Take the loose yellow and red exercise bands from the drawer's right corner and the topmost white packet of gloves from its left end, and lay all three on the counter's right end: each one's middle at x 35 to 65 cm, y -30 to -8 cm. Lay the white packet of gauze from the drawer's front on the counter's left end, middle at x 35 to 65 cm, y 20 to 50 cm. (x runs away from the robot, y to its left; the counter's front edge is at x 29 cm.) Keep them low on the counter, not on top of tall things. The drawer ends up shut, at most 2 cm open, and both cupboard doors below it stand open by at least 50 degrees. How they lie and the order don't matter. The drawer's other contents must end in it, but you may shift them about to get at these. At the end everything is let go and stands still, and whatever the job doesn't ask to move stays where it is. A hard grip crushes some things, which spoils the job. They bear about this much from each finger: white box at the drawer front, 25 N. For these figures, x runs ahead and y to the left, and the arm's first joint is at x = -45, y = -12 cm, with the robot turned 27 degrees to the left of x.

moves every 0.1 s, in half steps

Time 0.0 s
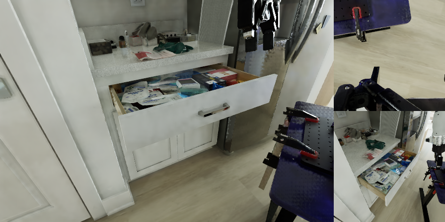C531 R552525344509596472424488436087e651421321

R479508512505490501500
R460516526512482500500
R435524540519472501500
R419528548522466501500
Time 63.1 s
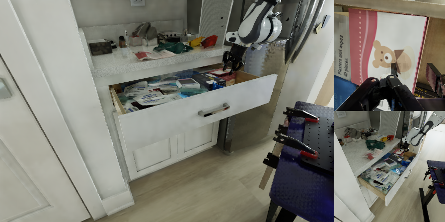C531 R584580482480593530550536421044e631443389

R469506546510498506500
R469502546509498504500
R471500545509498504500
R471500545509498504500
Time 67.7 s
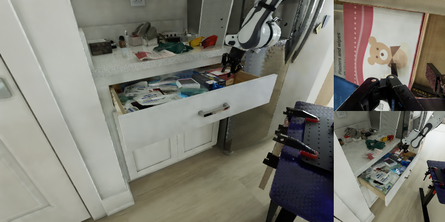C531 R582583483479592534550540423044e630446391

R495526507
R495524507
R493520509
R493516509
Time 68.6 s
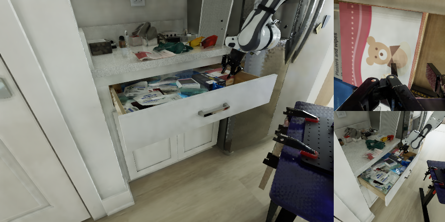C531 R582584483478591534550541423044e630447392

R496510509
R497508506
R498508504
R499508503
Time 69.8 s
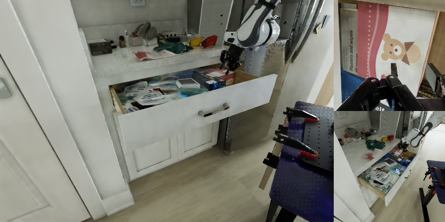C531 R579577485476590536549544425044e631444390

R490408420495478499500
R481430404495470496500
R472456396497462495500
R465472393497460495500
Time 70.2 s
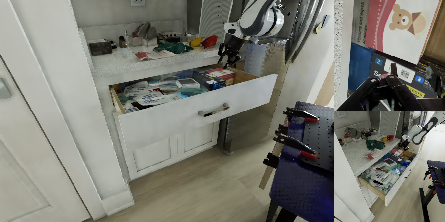C531 R572568477469589533557545431044e636438384

R463480397498458497500
R465482400500458496500
R465482405501458495500
R464484407501456495500
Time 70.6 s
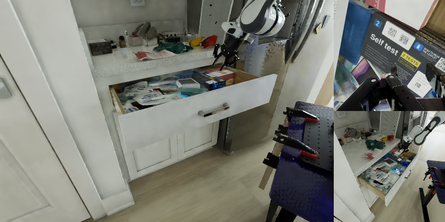C531 R562566465462589526568546443044e640437383

R463484408501456495500
R464486410501456495500
R462490411501456495500
R460494412501456495500
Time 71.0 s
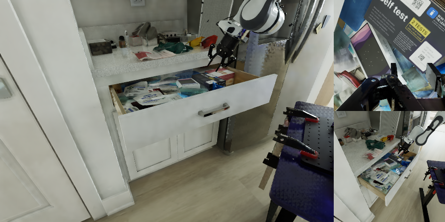C531 R553564454457588520577547458044e642436382

R458496413501454497500
R457496414501454497500
R458498416501454497500
R459498418501456497500
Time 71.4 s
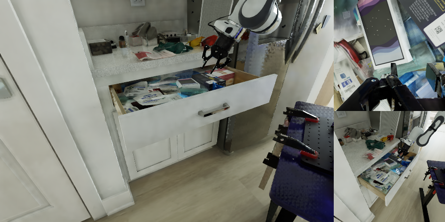C531 R543563443453587512584549475044e643437383

R456498417502454499500
R456496417502454499500
R456498417502454499500
R457498419502454499500
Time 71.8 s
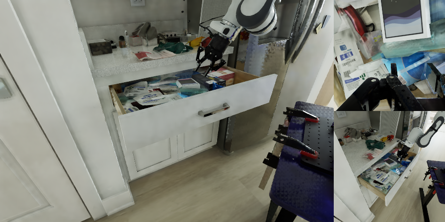C531 R534563432450586503586550492044e644440385

R457502419501454497500
R453506421499454498500
R450512423497454499500
R449516425495456499500
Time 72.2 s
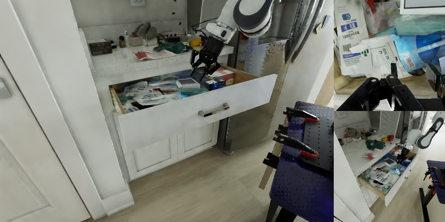C531 R526564421450586492586551508044e643443389

R464512447496466500500
R470512453495468499500
R477514460496470498500
R479516461496470498500
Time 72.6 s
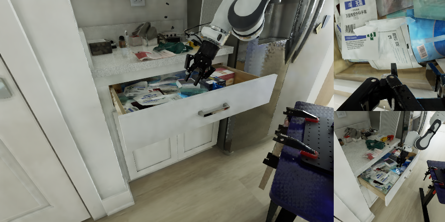C531 R520567413450585483584552517044e642448394

R484514468499474498500
R487514473499478498500
R492512479498480497500
R496510481500482496500
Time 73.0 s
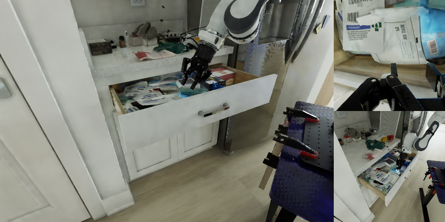C531 R517569409451584478582553521044e641452397

R497508483501482497500
R498506485501482497500e503516512
R498506485501482497500e503518512
R499506487500484496500
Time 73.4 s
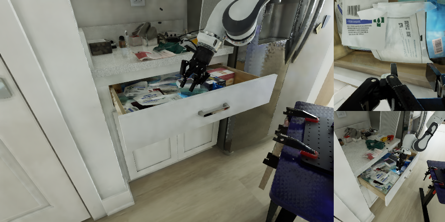C531 R515571407452584475580554525044e641455399

R500502488500488496500
R502498492500490496500
R506496494502492496500
R508494498502492496500
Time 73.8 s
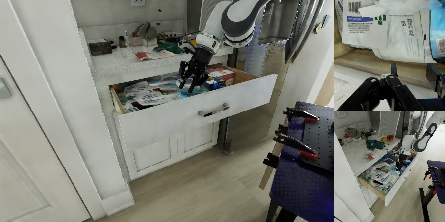C531 R514571406452583473580555526044e641457400

R511494498504492495500
R511494498504492495500
R509492499504492495500
R506492499502494496500
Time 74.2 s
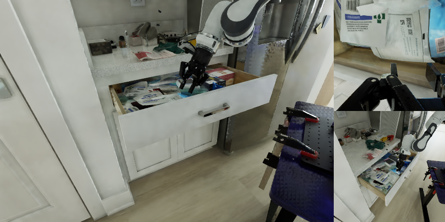C531 R515572406453584472580554528044e641457400

R506492499
R507494500
R507496500
R507498500
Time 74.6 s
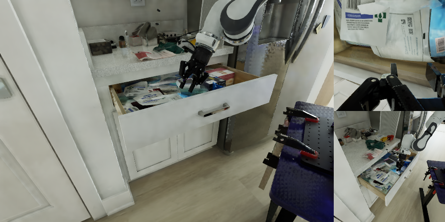C531 R515571406455585472580553529044e640456400

R504498500
R503500498
R502500496
R501500495
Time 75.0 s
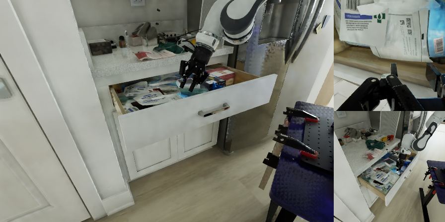C531 R515571407455585472580552530044e640455400

R501500495
R502500496
hold
hold
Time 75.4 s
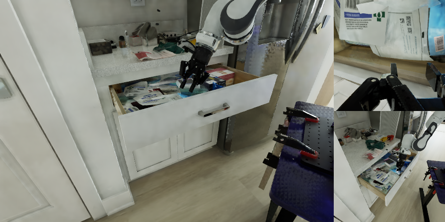C531 R515571406455585472580552529044e640456400

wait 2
R501518495
R502538487
R501556486
R495570487
R484568489501502506500
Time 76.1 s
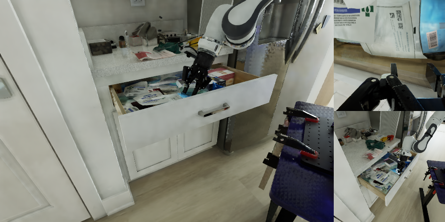C531 R518577404456585471581551529044e639456400

R478564490502500508500
R471556489502500511500
R466552490500500512500e486566536
R460540487496500514500e492570537
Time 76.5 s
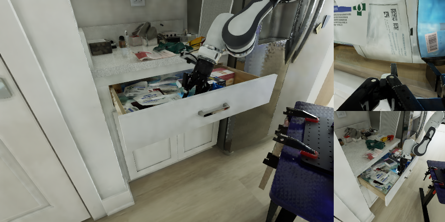C531 R517583403455585472580552530044e637460402

R452530486495502515500
R446526487493504516500
R445524488494504517500
R447528489495504515500
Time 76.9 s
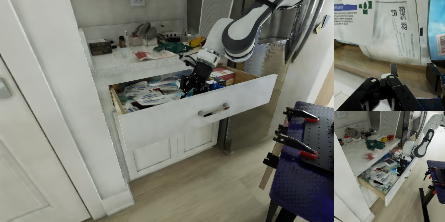C531 R514584400450581470577557527044e637465405

R450532490495502515500
R455536494495502512500e487570529
R460536495497502511500
R463536496499502510500
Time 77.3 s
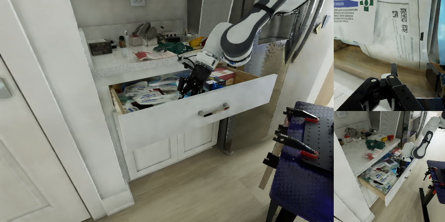C531 R511586399447579469575560526044e637469407

R466536497500502507500
R467534496
R467532496
R470528497
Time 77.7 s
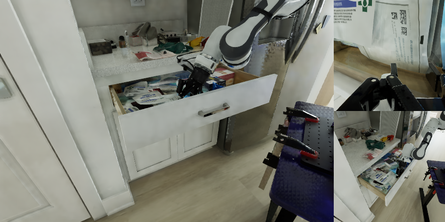C531 R510587399447578468575561526044e636471408

R474526499
R477524500500502504460
R477524500500502504460
R477524500500502504460
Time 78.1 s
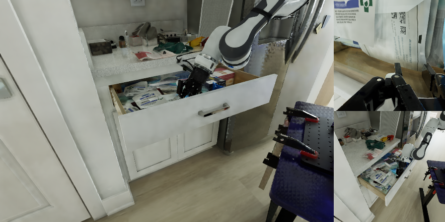C531 R509587399446578469574561526032e635472408

R478526499500502504466
R482526497499502503470
R486522496498502501471
R492520498497502499472
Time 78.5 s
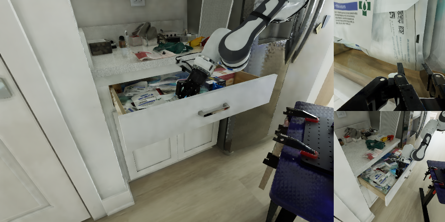C531 R507588399444577469573563527027e635474409

R495518499498502497473
R496518498
R496518498e494516506
R496516498e494516506
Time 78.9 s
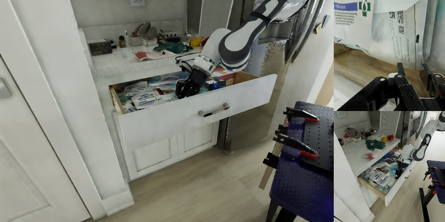C531 R507588399444577469573563527027e635474409

R496518498
R499504498496502500490
R502490499495502503490
R504474500492502507490
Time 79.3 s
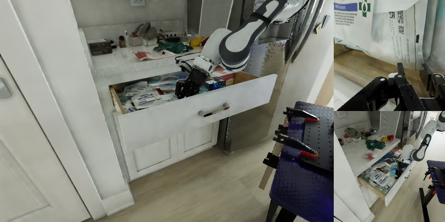C531 R506588399444577470572564526027e635475409

R507460500492502510490
R514448501492502510490
R521442500492500510475
R534440499495498507477
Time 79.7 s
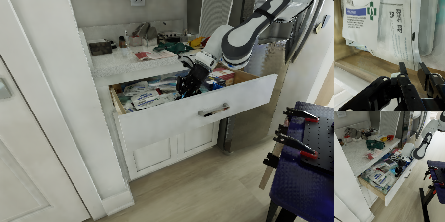C531 R507582401440574469571567523021e641475409

R543438502496496505479
R557442506497494499480e584484485
R566446510500494496480e583476479
R573450513502494492490
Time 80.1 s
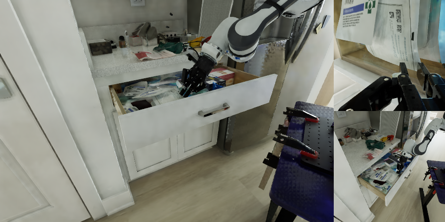C531 R513576404439573468570568522020e651474408

R576452516504496491490
R578444515506496490490
R581434515507496489490
R570404508505494493490
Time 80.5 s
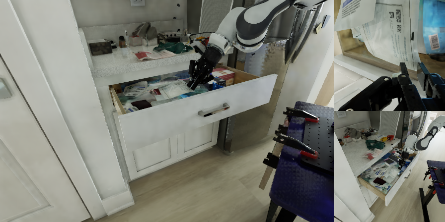C531 R521568409441574468571567522019e661471404

R557382502502496496490e582450445
R543384494
R533398490499498498490
R524436486
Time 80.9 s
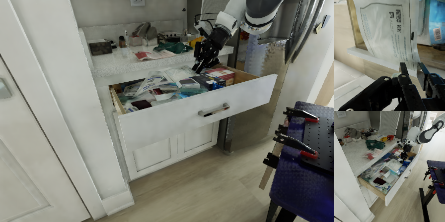C531 R525552410440573469569568525019e670467399

R520466486
R515486486497500495490
R515494489497500495490
R514492492497502495490
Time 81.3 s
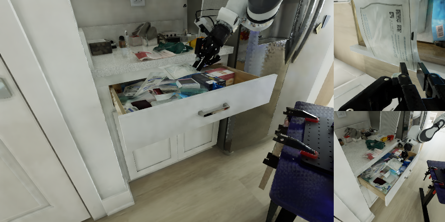C531 R526550409440573468569568525019e672466398

R514492492
R513492495
R512494497
R509498499
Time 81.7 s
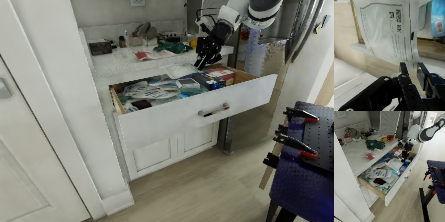C531 R527549408441573467570567523019e673465397

R504500500
hold
hold
hold
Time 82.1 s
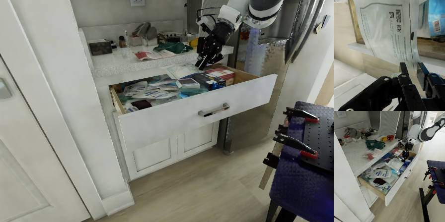C531 R528549408442575468571566524019e672463396

R497500502
R497500502
R497500502
R497500502
R497500502
R497500502
R497500502
R497500502
R497500502
R497500502
R497500502
R497500502
R479482500500508504490
R461464500502516508490
R442446497503524510490
R434436490506528510490
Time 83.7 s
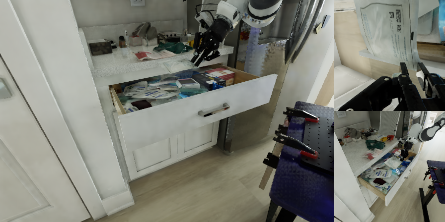C531 R522543409435571472569570518019e671462396

R435436487507530508490
R437440491509532504490
R436446498511534503490
R435452503511536503490
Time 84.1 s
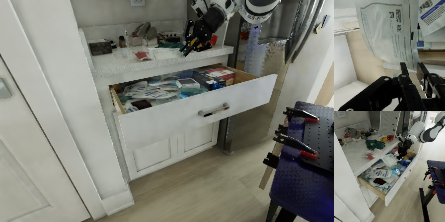C531 R511533409427566483566575508019e663455395

R432458510510536501490
R428466516510538501490
R427476529512538500490
R422478541513538499490
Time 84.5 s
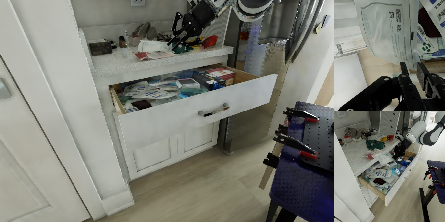C531 R499527409423564496564577497019e648444389

R418480550513538499490
R416478554513538502490
R415480557513538502490
R418480557511536503490
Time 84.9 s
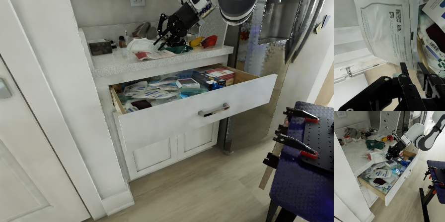C531 R486527415423563511562578489019e627438381

R420480556511534503490
R421478555509534504490
R422484553506532503490
R421488551505532504490
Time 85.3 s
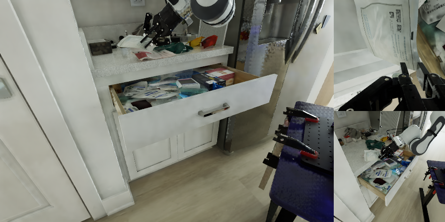C531 R473525422425561526558579481019e608436370

R422496548503530505490
R420504549503530505490
R417514549502528503490
R413526549504528502490
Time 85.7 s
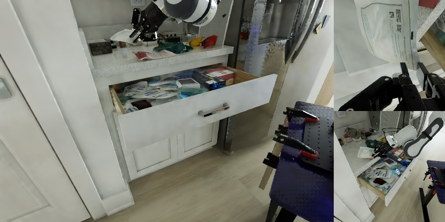C531 R463521428428557539550582473018e594439359

R409536551503526501490
R405540551503526501490
R401540553503526501490
R401538556504528500490
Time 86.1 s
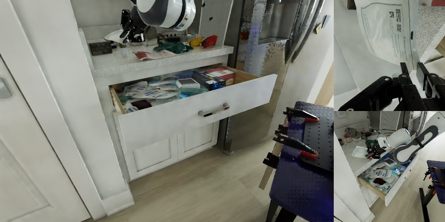C531 R451521434433555549544583466018e579449349

R399540557504528500490
R396540556507526500490e397662454
R400552554509522499490
R407568559509520499490
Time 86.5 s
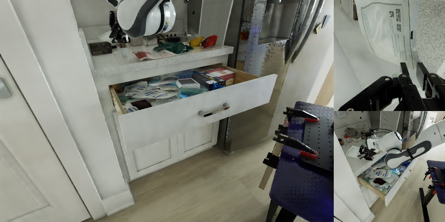C531 R438522440438554557536584460018e566466341

R426586560510516497490
R440596556510510497490
R457600549509506495490
R469598546506504494490
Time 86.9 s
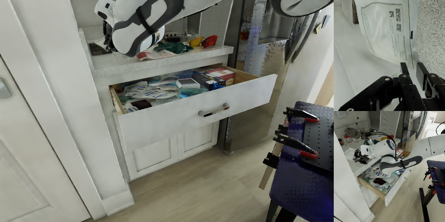C531 R429529445440550562532586461018e560484343

R483578542503502494490
R491570540503502494490
R494564538503502494490
R498562536502502492490
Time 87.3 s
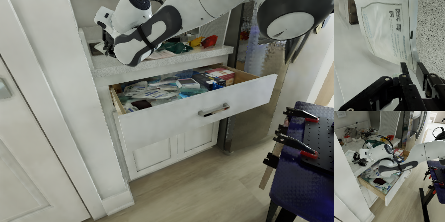C531 R426535448440549563531587462018e560492348

R500560532502502492490
R504560530500502493490
R507560531500502493490
R507560531502502492490
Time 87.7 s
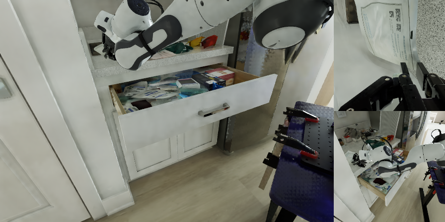C531 R425537449439548563531588463018e560497351

R509560532501502490490
R509558532501504490490
R512554528501504490490
R513548527502504492490
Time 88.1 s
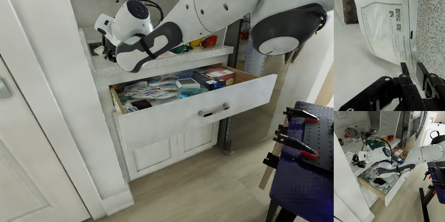C531 R424539450439548563531588463018e560500353

R515546526501502490490
R517544525501504490490
R518542527501504490519
R518542527501504490519
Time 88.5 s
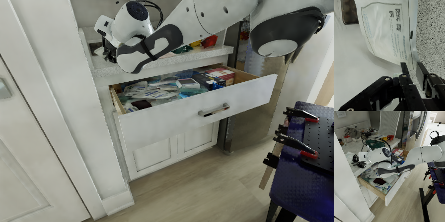C531 R424541450440549563532587463018e561501354

R516536523500502493519
R511526515501502495517
R504514507501500497508
R499504498
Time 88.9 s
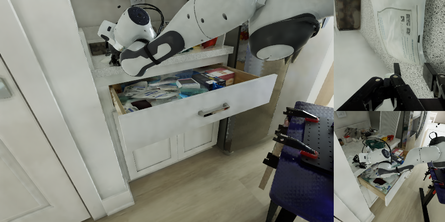C531 R426545453442550564533587463036e561504356

R500502496
R500502496
hold
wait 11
R515498486495502496500
